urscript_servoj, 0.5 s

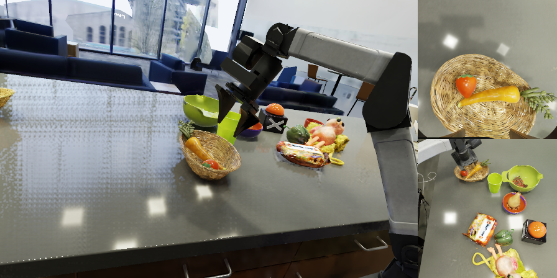R joints 28 124 128 -80 -26 -88, 393 252 127, -1 49 -87, 87 43 23, 61. Camera -133 549 344, 83 -39 -40, -33 -92 21
servoj([0.4963, 2.1620, 2.2388, -1.3974, -0.4509, -1.5318])
rq_move(46)

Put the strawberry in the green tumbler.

servoj([0.5107, 2.1780, 2.2378, -1.4616, -0.5073, -1.6624])
rq_move(45)
